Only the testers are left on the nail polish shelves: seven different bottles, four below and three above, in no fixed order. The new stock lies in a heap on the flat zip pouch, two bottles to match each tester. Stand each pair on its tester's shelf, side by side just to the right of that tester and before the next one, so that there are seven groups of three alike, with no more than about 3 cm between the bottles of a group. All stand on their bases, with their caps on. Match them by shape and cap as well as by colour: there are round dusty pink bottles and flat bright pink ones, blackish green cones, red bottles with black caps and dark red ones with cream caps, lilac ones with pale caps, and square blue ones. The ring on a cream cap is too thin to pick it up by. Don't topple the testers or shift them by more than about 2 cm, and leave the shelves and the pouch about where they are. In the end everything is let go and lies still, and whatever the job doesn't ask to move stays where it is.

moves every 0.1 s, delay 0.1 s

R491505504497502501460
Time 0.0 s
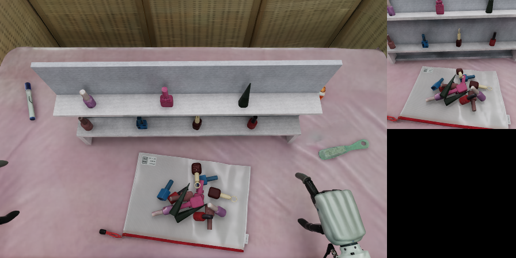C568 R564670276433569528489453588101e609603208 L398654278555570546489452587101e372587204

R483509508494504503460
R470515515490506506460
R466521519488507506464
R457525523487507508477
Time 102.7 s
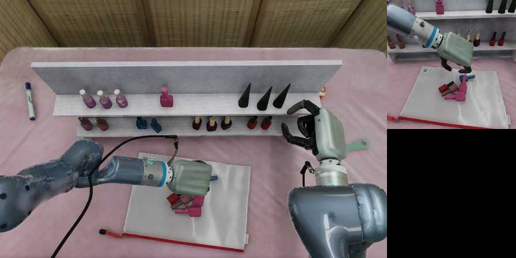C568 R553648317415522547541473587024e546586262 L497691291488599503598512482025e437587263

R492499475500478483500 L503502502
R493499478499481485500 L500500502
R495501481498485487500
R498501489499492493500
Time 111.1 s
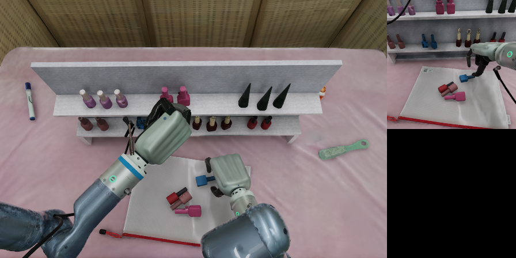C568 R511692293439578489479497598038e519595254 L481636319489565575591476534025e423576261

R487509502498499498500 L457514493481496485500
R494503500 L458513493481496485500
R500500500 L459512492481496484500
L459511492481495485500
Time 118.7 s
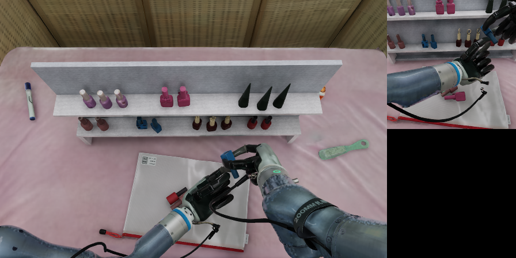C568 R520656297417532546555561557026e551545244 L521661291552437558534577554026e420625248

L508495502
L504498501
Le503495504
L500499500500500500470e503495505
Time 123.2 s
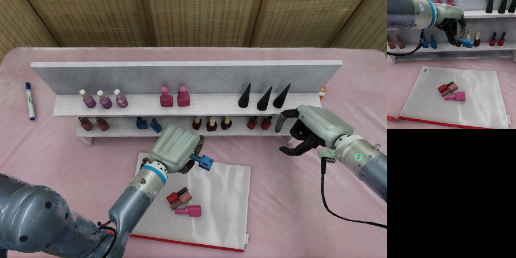C568 R549648306416553487493512599038e600563224 L499668302548588495544481588013e454576260

L492503507518507521493
L493503507518507520493
L496502504510504512493
L499500502503501503493
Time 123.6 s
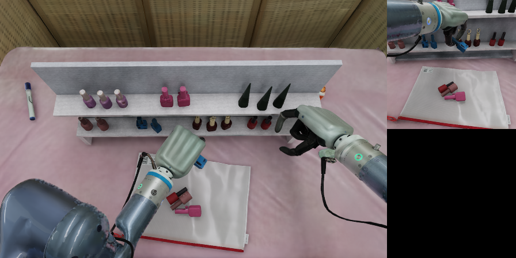C568 R549648306416553487492512599038e600563224 L496669304522597514558476578013e464579256

Le496501502
hold
hold
hold
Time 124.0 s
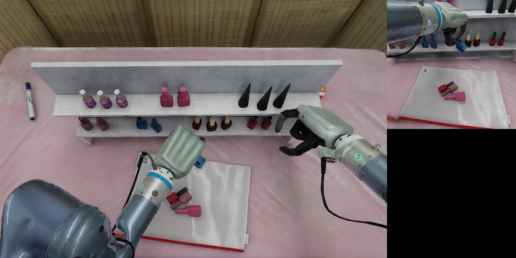C568 R549648306416553487492512599038e600563224 L496669304520597515559476577013e465580256

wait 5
L497502505507503508493
L493504509513506516493
L492506510516508520493
L491504510517508520493
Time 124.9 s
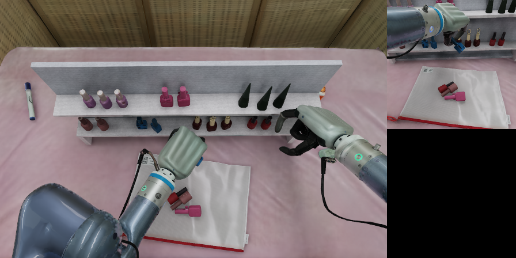C568 R549648306416553487492512599038e600563224 L494670308504595530569476568013e469585254

L491504509518507520493
L491504510518507520493
L492505510518508520493
L491504511518507521493
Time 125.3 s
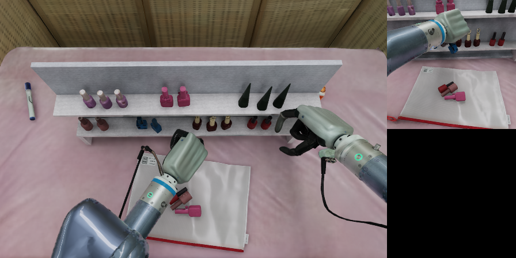C568 R549648306416553487492512599038e600563224 L490672312482582554582482554013e474595250

L490506511518507521493e496530497
L489507513518507520493e488532500
L488511518515505515493
L488512523512505513493
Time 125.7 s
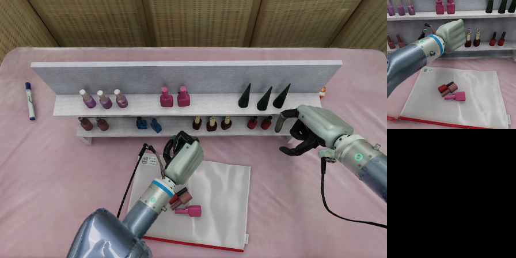C568 R549648306416553487492512599038e600563224 L487674317469561573589493544013e473605249

L490508525506503507493e477514509
L492504524502501502493e476503514
L493501522
L493504517
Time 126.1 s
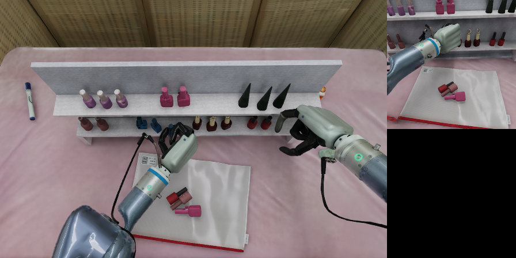C568 R549648306416553487492512599038e600563224 L483677327467552579591496541013e465611251

L496506511
L497507506e487503505
L499506502e489501504
L498502501
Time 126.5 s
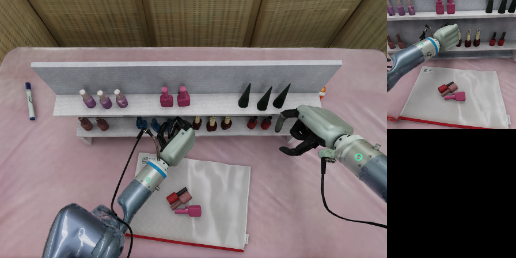C568 R549648306416553487492512599038e600563224 L482679330467552579591497540013e461613253

hold
hold
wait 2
R497502498505495499500 L500500500500500500523
R494504496509489498500 L500500500500500500523
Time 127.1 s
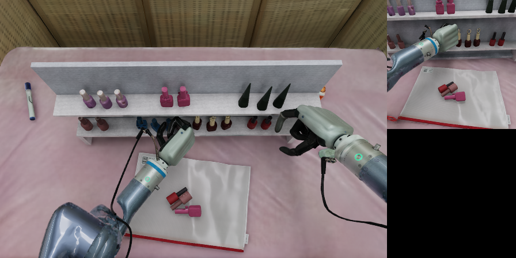C568 R549648306417554487491511599038e601566223 L482679330467552579591497541013e460613253

R491506493512484498500 L500500500500500500513
R489504493515481497500 L501500500500500500505
R489503493516480497500 L505497492e496494504
R489501493516479498500 L509495485e499491505
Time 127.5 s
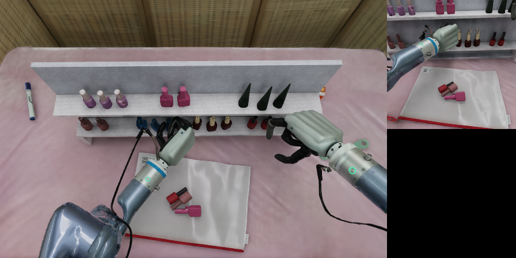C568 R544652302428565476462492592038e608592213 L483678329466551579591498541021e460612254

R489500492514479499500 L503489477499502496500
R488500491513479499500 L495483473499505494500
R489502491514478497500 L473476479499509491507
R488503490513478497500 L456473484499512488507
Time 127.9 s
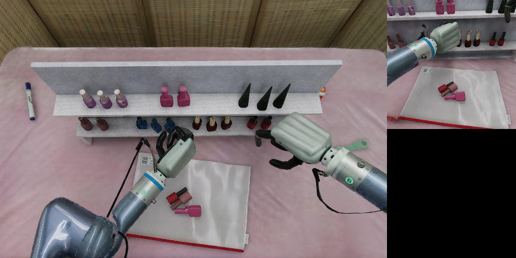C568 R541653299440574470436478574038e604616209 L482673320475555580593491535022e457609256

R488504490512478496500 L443471488500513487506e437499513
R489505490513477496500 L444472487500514486505e429501508
R489505490513477496500 L443471487500514485500
R489505490512477495500 L445471486500514486500
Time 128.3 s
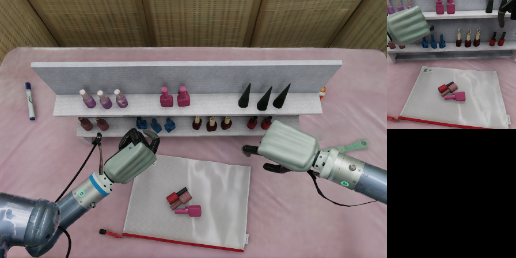C568 R536655296456584469414471543039e600621216 L462661315504559581594471517024e434608259

R488505490512477494500 L450472487501513487500
R489506490512477494500 L455474488502513488500e438508475
R490507490511477494500 L465481489502510491500e450508475
R489507490511476494500 L470484494502505494500
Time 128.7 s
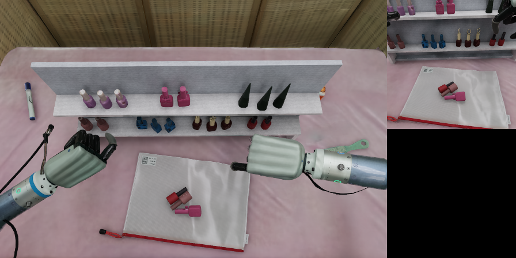C568 R531657292474593475404474506039e595619227 L444651309531556577588453499025e412611253

R489507490511476494500 L486492497501503497500
R490509490511476493500 L495497499
R490510490511477492500
R490509490511477492500 Le493497497
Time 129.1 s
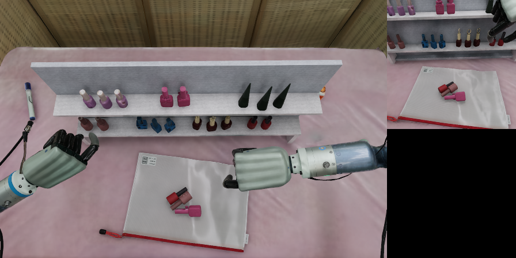C568 R526659289489599487406486469039e589614239 L439648308536554576586449495025e404613248

R490509491511476492500 Le492496496
R489510491511476492500 L498499501
R489511491511476491500e476492519
R489512491511476491500
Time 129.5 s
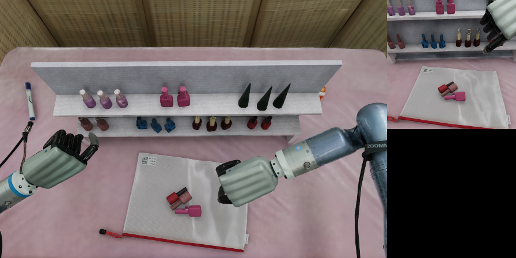C568 R522664285504600506425507434039e579608250 L438648308536554576586449496025e403613248

R486511492511476492500
R487513492511477491500
R488515492511477490500 Le492497496
R486516492511476490500 Le491497495
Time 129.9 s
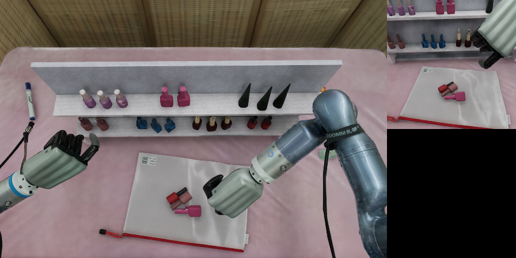C568 R517668283510597522449524418039e571606255 L439648308536554576586449495025e402612248

R485519493511476488500 L499499501
R484521494511477487500
R481526494510479486500
R479530494509481484500
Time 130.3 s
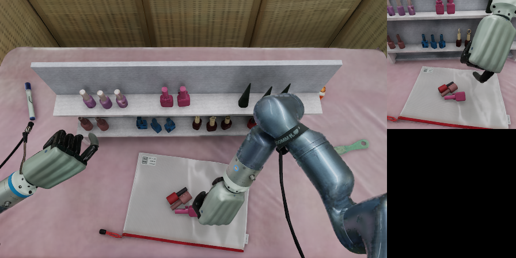C568 R511676280516590541483544412039e559604258 L438648308536554576586449496025e401612247

R480527492507487484500
R483522492505493486500 Le493498495
R491512496502496493500 Le493498496
R497505499 L498499501
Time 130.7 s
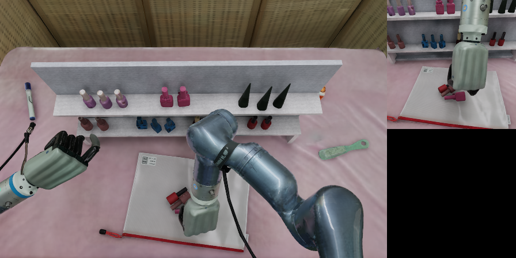C568 R502685277525581552508552415039e544605260 L439648308536554576586449496025e400612246

R502501501 L500500500
hold
hold
hold
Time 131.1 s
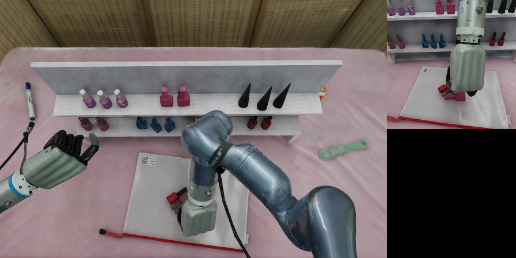C568 R503685277526581552508552415039e542605259 L439648308536554576586449495025e399611246

hold
hold
hold
R499512493
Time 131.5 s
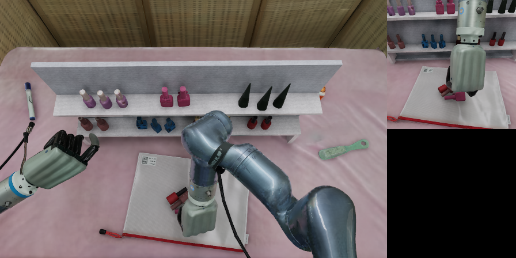C568 R503685277526581552508552415039e543605259 L439648308536554576586449496025e399611246

R499522487
R498526483
R497523484
R497521491
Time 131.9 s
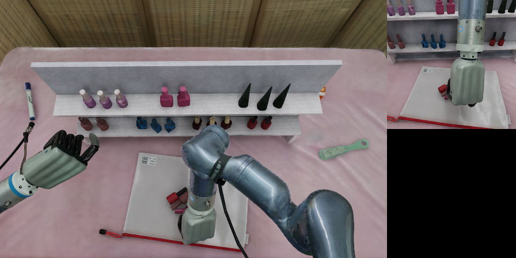C568 R503695272526581552508552415039e544610258 L439648308536554576586449496025e399611245

R497520497
R499517502
R499513504
R500509504
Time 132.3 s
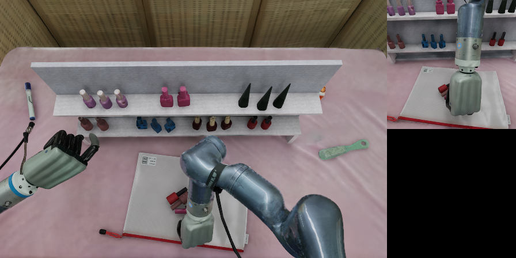C568 R502701271525582552509552415039e543614256 L439648308536554576586449496025e399611245

R500507503
R499506502501501500488
R499506501501501500488
R499505501501500500495
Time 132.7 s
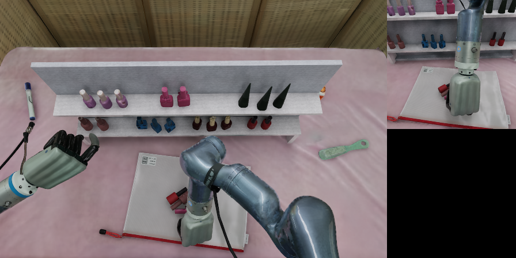C568 R502703272526581552508552415036e541614256 L439648308536554576586449496025e399611245

R500502503
R500502503501501500470
R500502503501501500470
R499501502500500500477e500495502
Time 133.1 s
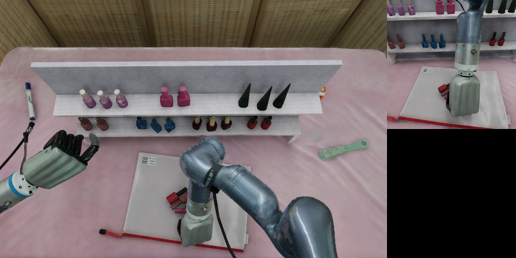C568 R502704272526581552508552415029e540615256 L439648308536554576586449496025e399611245

R500501502500500500477e500495502
R500501502501501500477
hold
hold
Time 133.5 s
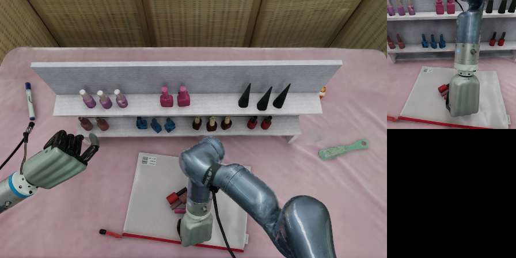C568 R502704272526581552508552415029e540614256 L439648308536554576586449496025e399611246

hold
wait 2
R500491502 L505501491
R500482501 L511502482
R499479501506503506490 L518500468
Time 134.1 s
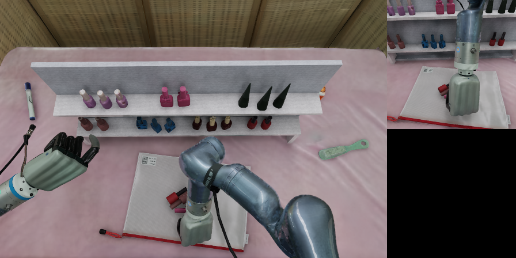C568 R502702272527581552508552415029e543613256 L439648306535553577586450496025e399610246

R496480499512506511490 L520497461
R491483499517505516490 L518490451498501498500e486480496
R485486497519505518490 L515485445498501498500e478479489
R481486496520505519490 L511481442498500497500
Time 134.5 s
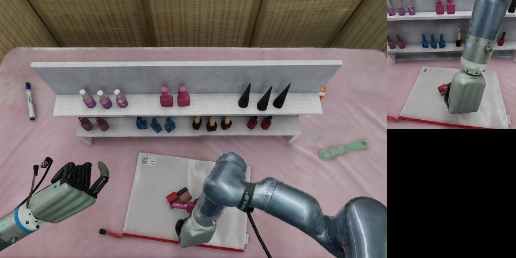C568 R500695273521572567488569429029e564614254 L447645286535553577586450495025e396603246

R476485495521503520490 L511483442497500498500
R472483494520501520490e529513479 L520503451497500499500
R469482493520500519490e520518477 L529521462e489525479
R466479494520499519490 L532533480e495531481
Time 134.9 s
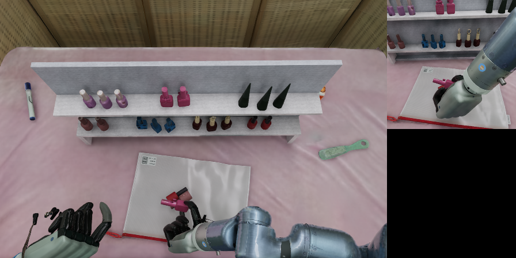C568 R490689274508551586465582454029e577621244 L455645266536554576586449495025e392605242

R463478492519497520490 L528532498
R462474494517495520490 L520524507
R462472495516494519490 L513515510
R465467500513490519490 L506506508
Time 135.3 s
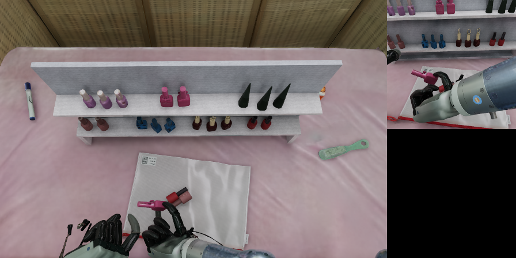C568 R475678272491525596445579474029e580628236 L463655267536554576586449496025e393614239

R469466503509486519490e505474523 L503502503
R485469512503482516490e500425561
R496479512498479511490 Le496499497
R503485512500484505490 Le496498497
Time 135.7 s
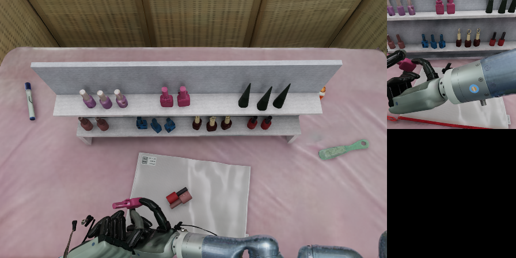C568 R466668273467517593435567465029e579617245 L464655267536554576586449496025e394615239

R507488513496484503490e459434535
R508492511492480503490e450448528
R508492513494481501490
R505494507496484499490
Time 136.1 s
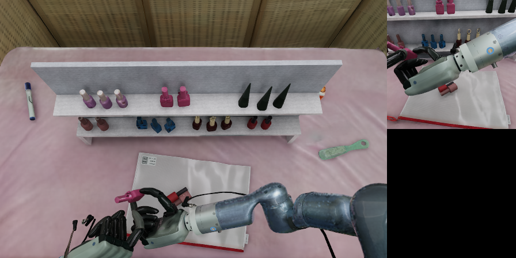C568 R468664277445522580443560444029e565593259 L464655267536554576586449496025e393615238

R500496502498492500490
R499498501
hold
hold
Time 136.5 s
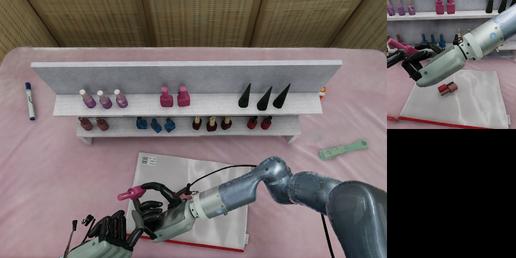C568 R469663278437525573449558437029e559591261 L464655267536554576586449496025e393614238

hold
L498498509499500501500
L497495517
L497493520499501501500
L498495516
L498496512
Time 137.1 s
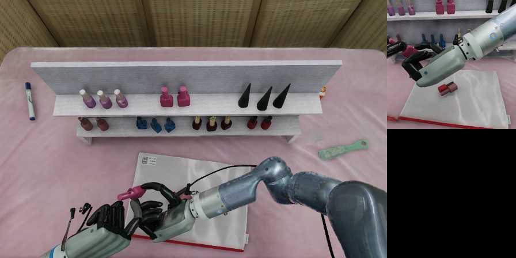C568 R469663278437525573449558437029e559591261 L463654273536556575586449496025e393610241

L499497509
L500498505
L500499502
L500500501499500500471
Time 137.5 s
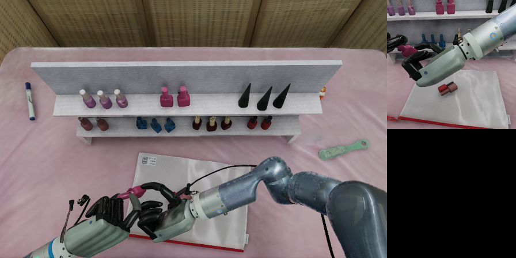C568 R469663278437525573449558437029e559591261 L462653276536556575586450496025e394609242

L501500501499500500471
L501500500500500500492
L500500500500500500493
L500500500500500500493
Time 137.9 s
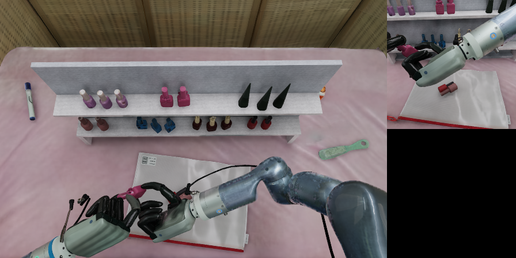C568 R469663278437525574449558437029e559591261 L462653276536556574586450496012e394608242

hold
R500500500500500500522
R500500500500500500522
R500500500500500500517
R500500500500500500505
R507499493 L498500508499500501493
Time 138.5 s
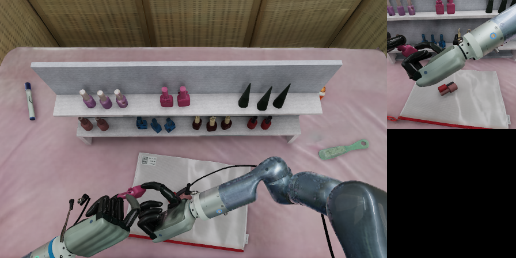C568 R469663278437525574449558437037e560591260 L462653276536556574586450496012e394607243

R514497487 L496501517497500502493
R524496480498501500500 L508497528496498506493
R532496478497502500500 L523492534495497508493
R544498484491507501500 L535484536493496508493
